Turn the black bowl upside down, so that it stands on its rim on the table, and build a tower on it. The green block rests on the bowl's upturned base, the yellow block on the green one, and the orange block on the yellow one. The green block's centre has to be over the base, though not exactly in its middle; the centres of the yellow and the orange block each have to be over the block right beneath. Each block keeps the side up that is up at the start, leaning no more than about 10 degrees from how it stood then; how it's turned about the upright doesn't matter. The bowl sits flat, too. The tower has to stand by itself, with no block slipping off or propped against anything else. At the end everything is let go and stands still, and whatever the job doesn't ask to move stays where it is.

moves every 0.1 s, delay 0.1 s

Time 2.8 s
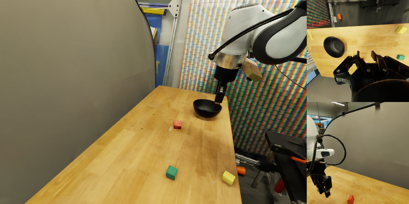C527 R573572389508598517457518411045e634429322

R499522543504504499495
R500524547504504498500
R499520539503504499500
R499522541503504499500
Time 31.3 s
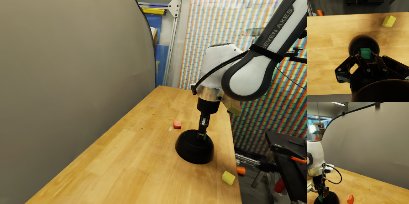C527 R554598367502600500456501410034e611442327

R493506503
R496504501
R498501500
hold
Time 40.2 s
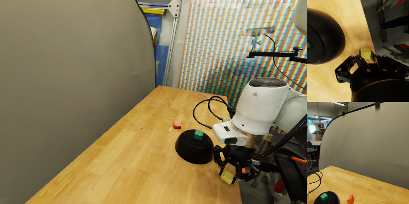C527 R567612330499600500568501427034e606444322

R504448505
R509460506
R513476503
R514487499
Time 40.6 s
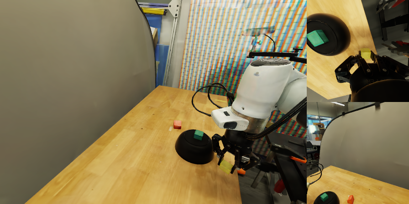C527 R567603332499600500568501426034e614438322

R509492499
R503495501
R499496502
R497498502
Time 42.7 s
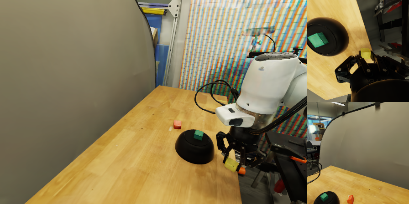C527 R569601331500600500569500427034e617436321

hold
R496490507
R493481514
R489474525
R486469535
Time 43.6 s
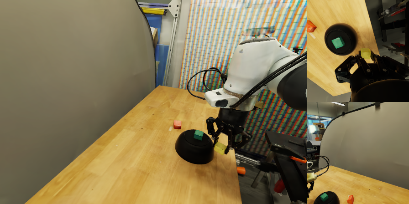C527 R561591347500600500568501426034e624433324

R484481540
R483484542
R483487540
R485496536
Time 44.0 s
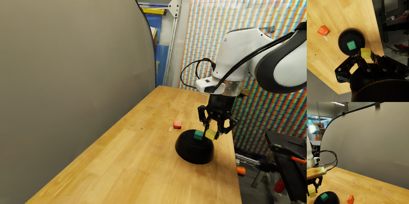C527 R556586357500600501568501426034e624434325

R487504530
R490510525
R492511521
R495509517
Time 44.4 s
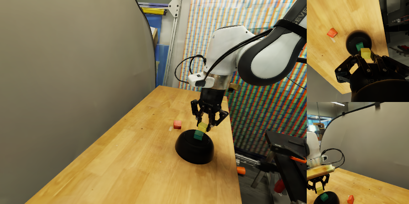C527 R552587364499600501568501426034e623436329

R498509513
R501509509
R502510507
R503510507
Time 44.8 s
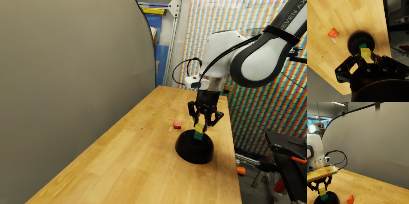C527 R551590366500600500567500426034e621438332

R502510507
R501510508
R501507508
R500504508
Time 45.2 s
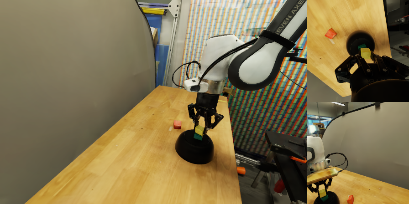C527 R552593366501600498567498426034e619439333

R499502507502498501490
R499501507503498501490
R500501507503498501490
R500501507503498501490
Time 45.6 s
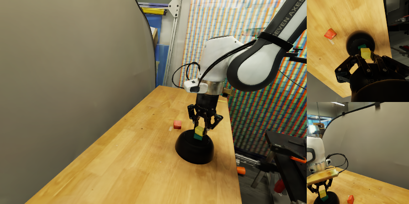C527 R552593366501600499567499426034e619440333

R500501505
R500501503
hold
hold
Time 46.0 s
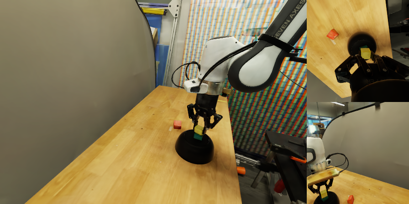C527 R552593368500600501569500427034e619440334

hold
hold
R501499499500500500522
R501499499499500500522
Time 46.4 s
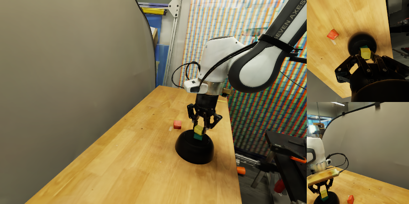C527 R552593368500600501568501427034e619440334

R501499499499500500522
R501499499499500500516
R501499499499500500507
hold
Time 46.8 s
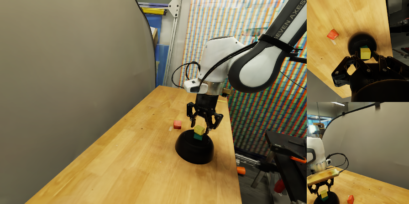C527 R552593368500600501568501427056e619440334

hold
hold
hold
hold
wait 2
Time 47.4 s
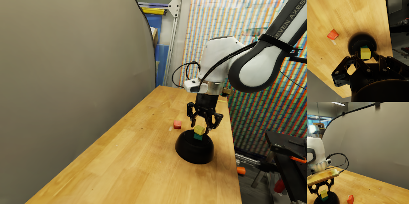C527 R552593368500600501568501427055e619440334

R501488499
R501476499
R499467505500505499500
R499462510501511499500
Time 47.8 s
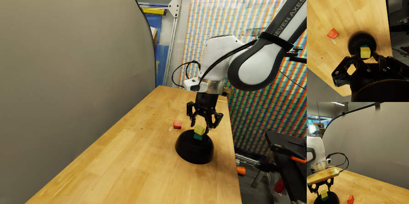C527 R551590368499600500567500426055e621439333

R497469516501517499500
R495479520501523499500
R494490521500526498500
R494497522500528498500
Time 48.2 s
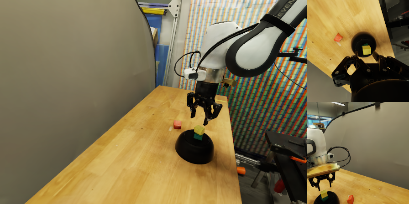C527 R550583373499600500550501414055e623436331

R493501521500529498500
R491505520500529498500
R490507518500529498500
R489508518500529498500
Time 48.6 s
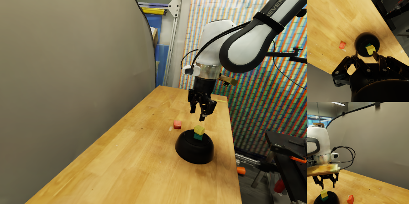C527 R549582377499600500528501404055e622437331

R490508518500529498500
R490508518500529498500
R490508518500529498505
R490508517500529498505
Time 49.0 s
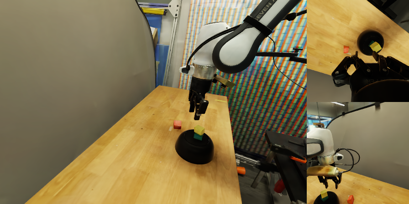C527 R548584382499600500501500400056e620439333

R491508517500529498505
R491509517500529497500
R491509517500529497500
R491509517500529497500
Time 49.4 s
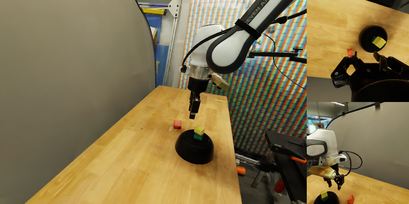C527 R546586386499600500473499404061e617441334

R491509517500529498500
R492509517500529498500
R492509517500529498500
R492509517500529497500
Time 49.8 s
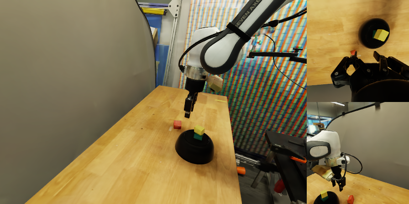C527 R545587389498600499448498415061e614443335

R492510517500529497500
R492510517501529497500
R492511517501529497500
R492511517500528497500
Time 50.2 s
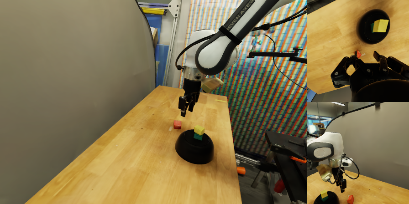C527 R544589393498600499426498433061e611446336

R492512518500528497500
R492512519500529497500
R492512519501529497505
R491513519501529497505
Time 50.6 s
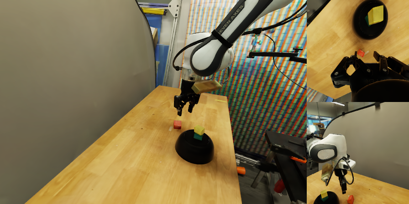C527 R542592397498600499409498458064e607450336

R491514518501529497500
R491515519500528497500
R491517519500528497500
R492517520501526497500
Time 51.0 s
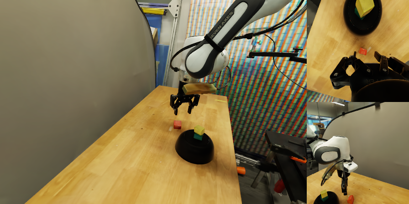C527 R540595400498600498402498481066e604453337

R493515517501521497500
R494515513501515497500
R495513510501511497500
R496513509501509497500
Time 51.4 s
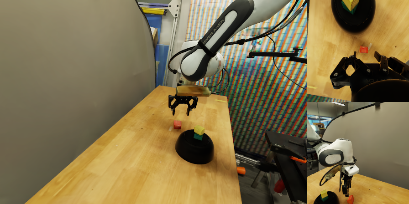C527 R539599403498600499400498498066e602457338

R496512509501508497500
R497512509501508497500
R497512509501508497500
R497510508501506497500
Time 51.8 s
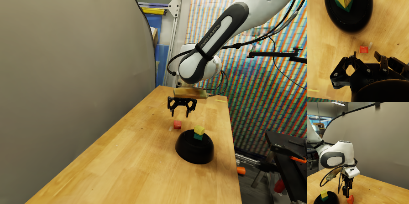C527 R539601404498600498400498504066e600459339

R497507507501504497500
R497504506501503497500
R498503506501503497500
R499502505501503497500
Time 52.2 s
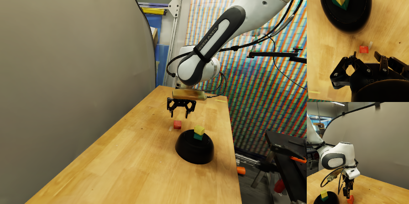C527 R538603405498600498400498506066e599461340

R499502505501502497500
R499502503
R499502502
R500502501
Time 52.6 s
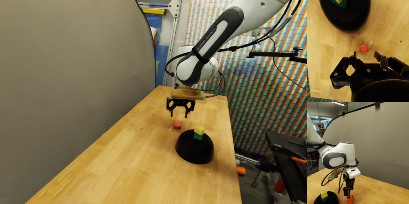C527 R538603406500600499400500508066e598462339

hold
hold
hold
hold
